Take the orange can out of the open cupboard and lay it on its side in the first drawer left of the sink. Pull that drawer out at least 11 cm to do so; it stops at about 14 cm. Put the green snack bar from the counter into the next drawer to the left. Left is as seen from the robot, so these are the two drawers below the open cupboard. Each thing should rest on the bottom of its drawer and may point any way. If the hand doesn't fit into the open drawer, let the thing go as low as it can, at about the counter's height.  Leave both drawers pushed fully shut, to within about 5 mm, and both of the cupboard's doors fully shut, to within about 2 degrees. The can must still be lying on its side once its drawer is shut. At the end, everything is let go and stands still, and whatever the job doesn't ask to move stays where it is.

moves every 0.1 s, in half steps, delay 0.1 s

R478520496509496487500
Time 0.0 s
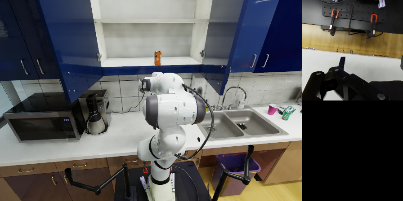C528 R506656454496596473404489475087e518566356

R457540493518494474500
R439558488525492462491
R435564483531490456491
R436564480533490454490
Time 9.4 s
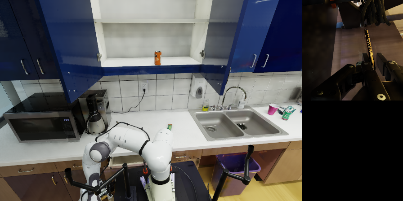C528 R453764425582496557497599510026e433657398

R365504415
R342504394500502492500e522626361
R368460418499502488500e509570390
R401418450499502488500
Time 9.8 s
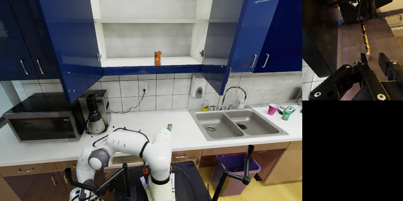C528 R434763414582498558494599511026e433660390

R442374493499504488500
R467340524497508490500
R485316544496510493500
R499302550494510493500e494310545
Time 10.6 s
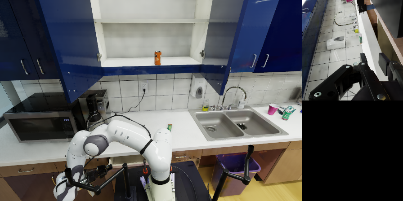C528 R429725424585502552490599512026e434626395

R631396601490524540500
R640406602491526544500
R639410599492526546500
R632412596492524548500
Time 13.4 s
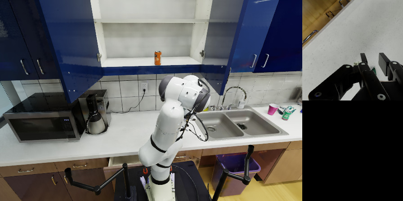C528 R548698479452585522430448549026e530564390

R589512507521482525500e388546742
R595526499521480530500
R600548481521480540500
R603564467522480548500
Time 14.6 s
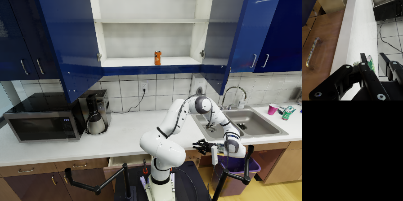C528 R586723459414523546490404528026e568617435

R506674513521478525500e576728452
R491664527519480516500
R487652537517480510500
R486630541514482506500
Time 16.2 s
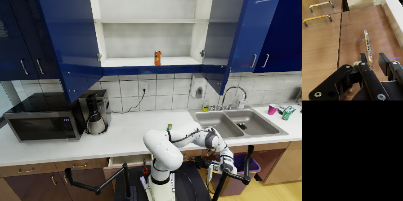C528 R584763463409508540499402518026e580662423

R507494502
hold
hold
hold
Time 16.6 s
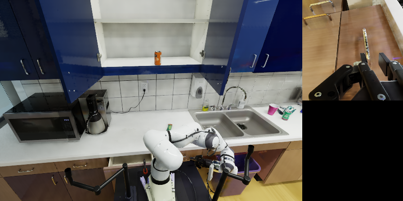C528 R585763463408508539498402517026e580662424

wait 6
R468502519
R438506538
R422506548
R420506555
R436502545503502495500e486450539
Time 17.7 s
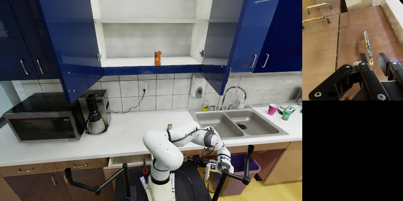C528 R576764467407507537501402519026e578661427

R453498534504504493500e494452524
R477494521504506493474
R491492507505506495474
R501492502505504495478
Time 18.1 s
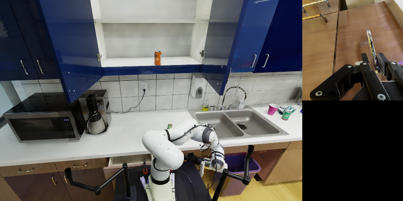C528 R570764472408507538501402520012e576658431

R500500500504504493488
R499502498504502493490
R499502498504502493490
R499502498505502495490
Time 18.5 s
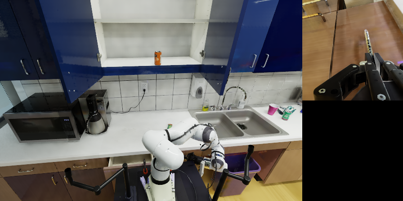C528 R570764472408508539500402519010e577656431

hold
hold
hold
hold
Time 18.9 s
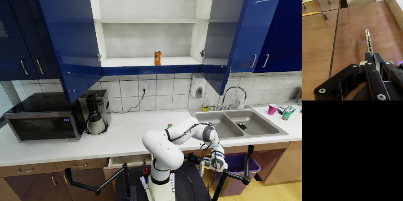C528 R570764472409509540498402517009e577655431

R502502477
R504502455
R509502419
R512502387
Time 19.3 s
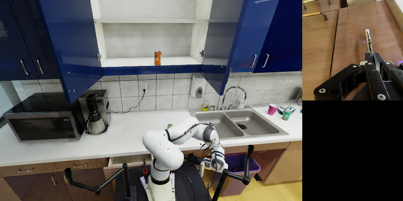C528 R570764469409509540498401517009e578654430

R516502363
R517502350e530494452
R516502363e530496452
R513502380
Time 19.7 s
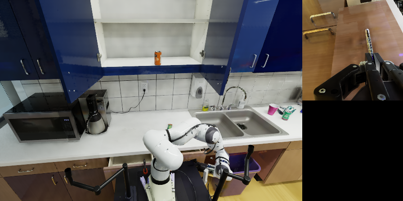C528 R573764450409508540498401516009e582653425

R510502408
R508502431
R504502455
R503502466
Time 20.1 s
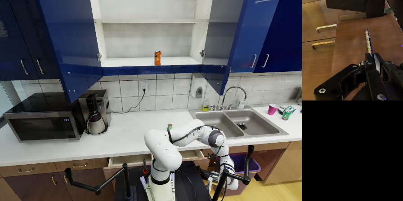C528 R574764438409508541498401516009e585653419

R503502472e506500490
R503502472e506500490
R503502472
R503502472
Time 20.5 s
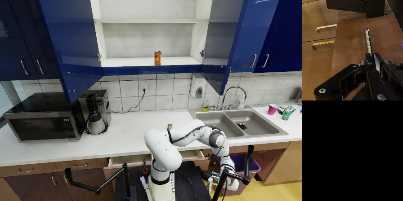C528 R574764438409508541499401516009e585653418

R503502472496496501491
R503502472496496499491
R503502472496496499491
R503502472496496499491
R503502472496496499491
R503502472496496499491
R503502472496496501491
R503502472496496501491
R503502472496496501491
R501500487496496501517
R500500500496496499517
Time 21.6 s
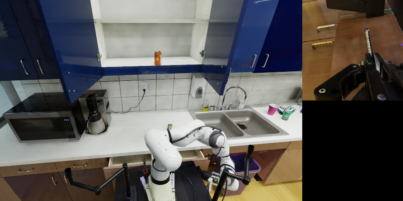C528 R574764438409508542499401516009e585653418

R543496482496496499516
R590490471496498501507
R626472461
R646454458e526542408
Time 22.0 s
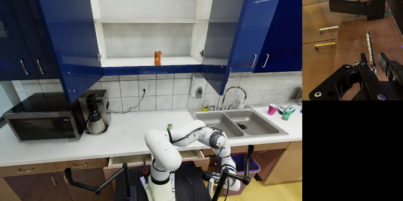C528 R580763435409510540496401516026e587652414

R609420480e521494442
R565392509497498505500
R527366536497496505500
R507346554495494505500
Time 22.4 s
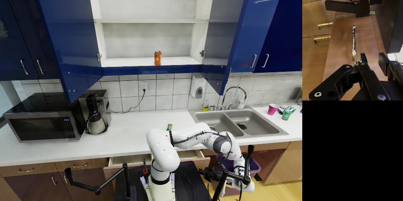C528 R594751430410510542496401515026e589647408

R492334562494494502500
R484330562495498497500
R472332564498504486505
R462336566502508477505
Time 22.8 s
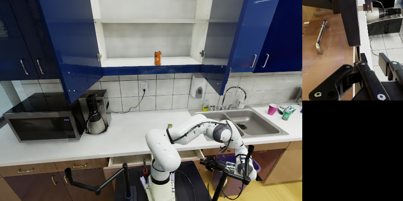C528 R594729439409511539494401514027e585628413

R451352572504514464509e402282521
R445366578511516456505e381280506
R441376580513520451509
R441382580515522450505
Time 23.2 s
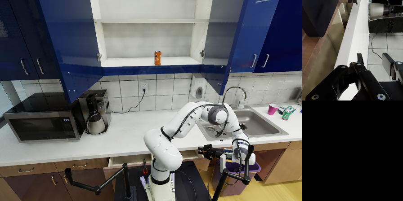C528 R588711448413527542476404511036e573602416

R443384578517522448510
R445386578517522448505
R447384577519522447509
R449382578519522449505
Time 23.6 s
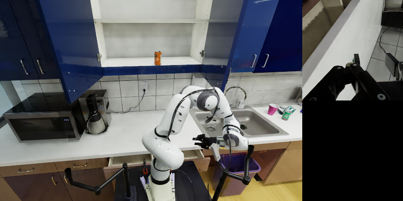C528 R580698458426545549452413508047e553579409

R451378578521522449508
R453376577522522450505
R453374577522524452509
R453372579522524452505
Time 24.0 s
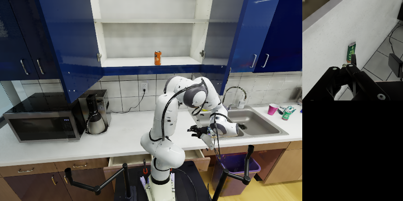C528 R573685468443559557430429503058e531565393

R453372579521524455508
R453370577521524457505
R452370575521524457510
R452370575524524458505
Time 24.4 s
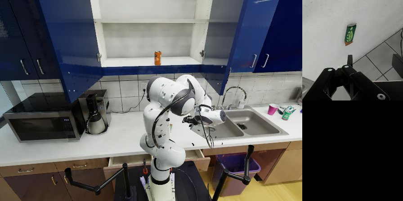C528 R566671479465567565413451504067e513562373

R448364575524522460510
R445360573527520462506
R439352573527518463510
R435348572530518467506
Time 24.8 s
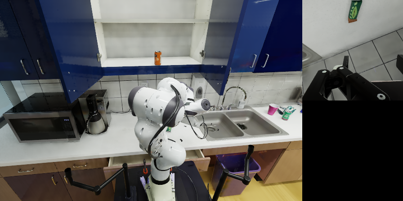C528 R559655489488567574403475506078e500566359

R428344570531516471508
R425344566533512476500
R421344561533510483500
R419344560532508487500
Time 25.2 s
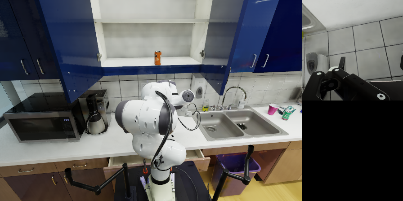C528 R549636497506557582401496510087e493571349

R416340556534504495500e500516469
R412336555535500499500e508512475
R408334550536496504500
R407336546536494511500
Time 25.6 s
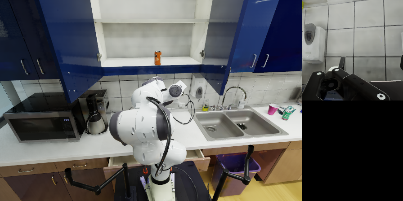C528 R539616502512544589401506511087e491575344

R406336543535492513500
R403336541535492515500
R403334541535490515500
R402336542533490516500
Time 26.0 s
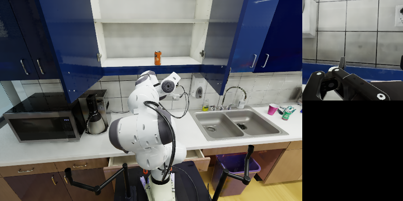C528 R527595504511529595401507509087e492577340

R411334547533488514500
R421332553533486514500e577456547
R442332568532486512500e538450570
R461332583530486512500
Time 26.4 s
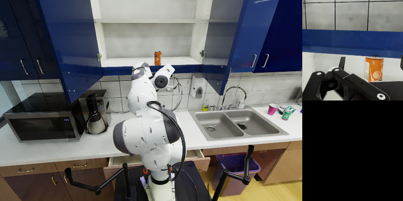C528 R516574506506513599400505505087e495576340

R481372580522490511500
R491410571513492511500
R488446555507492511500
R484462542506492513500
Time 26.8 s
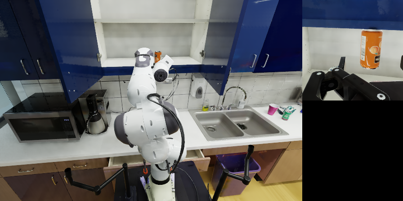C528 R516562512505506600400505505087e495572346

R482466534506490513500
R483464530508492512500
R488466526507492509500
R493470519506496507500
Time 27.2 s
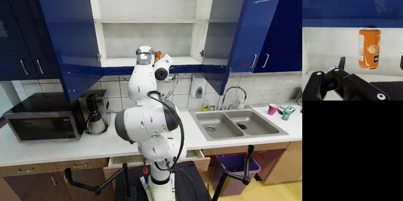C528 R514560514502505600400502502087e495571348

R495480512
R495490504
R496498499
R499502496
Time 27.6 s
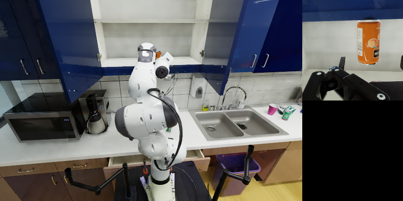C528 R513557517501503600400499501087e495570350

R500504494
R500504494
R500504494
R500504494
R500504494
R500502494
R500504494
R501504496
R501504496
hold
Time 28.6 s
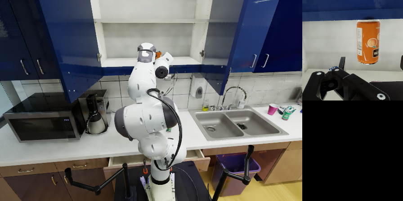C528 R514557516502503600400500502087e494570350

hold
hold
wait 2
R493504550498498501500
R489510596
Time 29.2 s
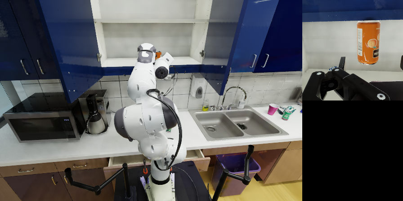C528 R513558516501503600400500501087e493570352

R491510633500498500500
R502506657
R511496644
R513488623
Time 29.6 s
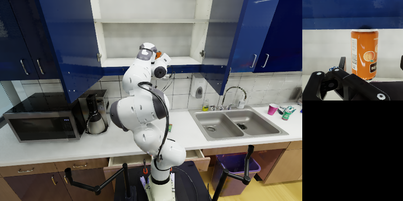C528 R511562532500504600400501500087e488568364

R508482583
R504480551
R502480529
R500482516
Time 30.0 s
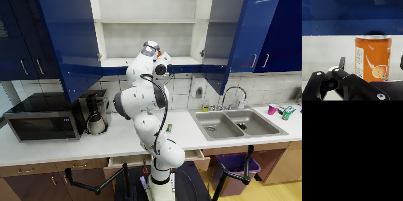C528 R512561541499504600400500499087e489565374

R501486512
R503492510
R504500507
R505502505
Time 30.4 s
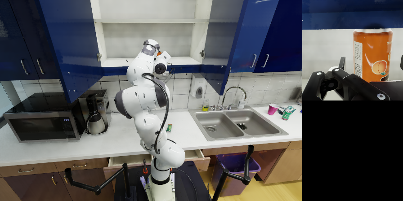C528 R511559542500503600400500500087e490565375

R505502503
hold
hold
hold
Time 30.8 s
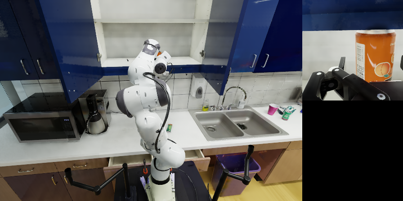C528 R512560543500503600400500500087e491564376

R497500497
R497500497
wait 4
R499500496500500500460
R499500496500500500460
R499502496500500500460
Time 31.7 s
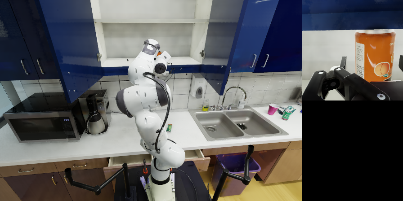C528 R512559543500503600400500500073e491564376

R499502498498500501460
R499502498498500501460
R499504498498500501460
R500504500498498501460
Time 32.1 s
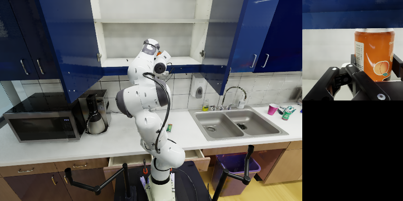C528 R512559543501503600400500501057e491564376

R502504499498498501460
R502504501
R502504501
R501504504
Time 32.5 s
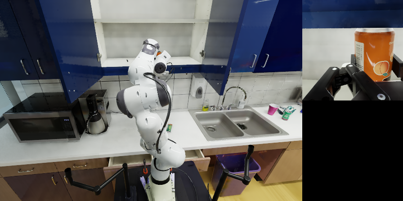C528 R512559542500504600400501500056e491564376

R501504502
R501488475
R502474446
R499470399
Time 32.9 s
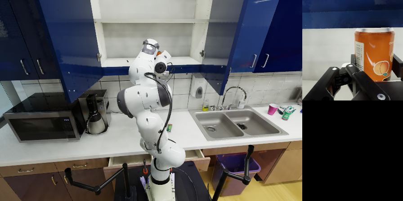C528 R512559541500505600400500500056e493564372

R497468360
R502490334504502505490
R507512322501504510490e515558322
R527562351494506516490
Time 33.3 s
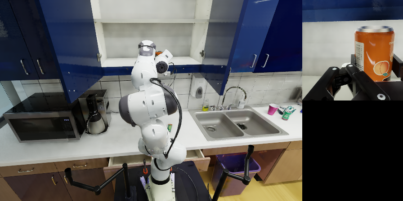C528 R513557524501506600400499501056e497567359

R541604387488508524490
R553636423483510528490
R562646448479512531490
R562642460479514531490
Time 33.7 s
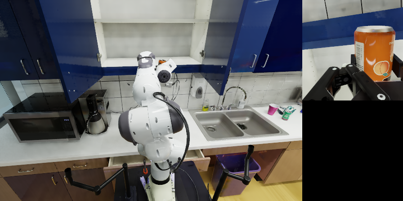C528 R521576511504515599401486507056e499572345

R561636465481514530490
R559630465483512530490
R557626466484512531490
R557624468484512533490
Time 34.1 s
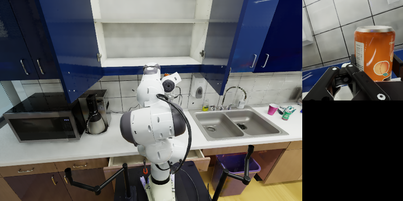C528 R531600507509529595405473517056e500572344

R554624471484512533490e491498507
R555626472484514533490e492494515
R559626473482514534490
R565624472482518534490
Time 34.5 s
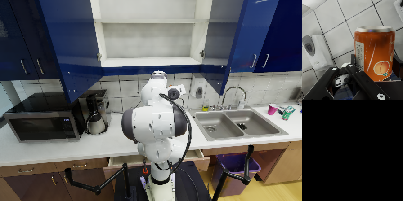C528 R539623502510541591412461527056e502571346

R569624471483518536490
R570622466480520534490
R571620466480522534490
R572618461479524535490
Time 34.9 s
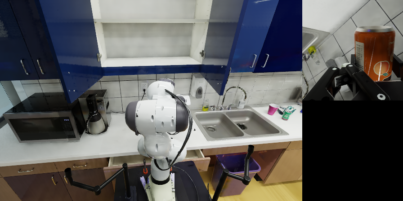C528 R549644496510554583423451541056e504568352

R574618459478524533490
R575618455476526534490
R578618452474526534490
R579616447474528534490
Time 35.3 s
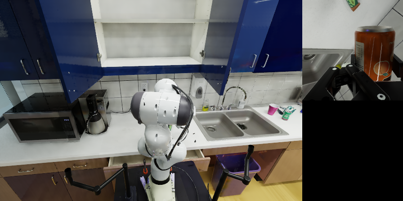C528 R559665487510567573437447557056e508565361

R580616445472530535490
R582616442472532535490
R584618442472532535490
R584618442472532533490
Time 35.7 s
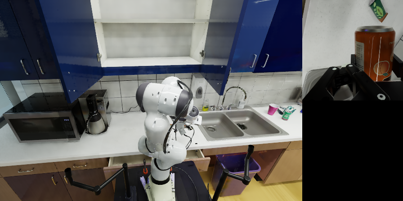C528 R569684477507580560456449574056e512562373

R589618446472532533490
R591618452472532533490
R593622454472532533490
R586626464475528530490
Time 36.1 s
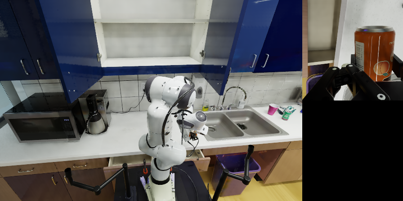C528 R579702465502589545476457587056e520562389

R577632472480524524490
R558634492488518518490
R541634507494512510490
R531620521501504504490
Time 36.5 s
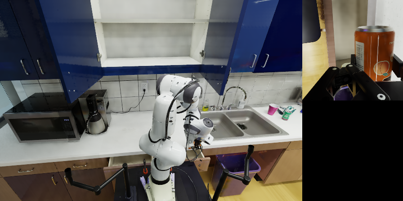C528 R585722459496594535490465593056e532568407

R526606526
R525578530508500500490
R527554530510500497490
R526526528510500497490
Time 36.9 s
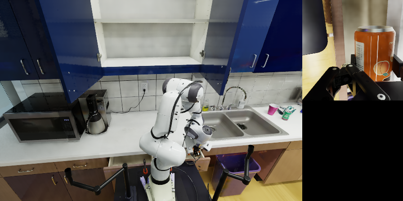C528 R585737459494594533490467594056e539576421

R524504527510500497490
R520492528512502497490
R518486526512502497490
R515486523512502497490
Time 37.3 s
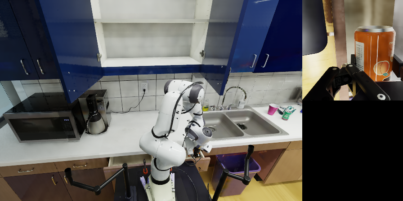C528 R587739460495594533490467594056e542579424

R514486521510500497490
R513488517510500497490
R510490512506500498490
R504492507
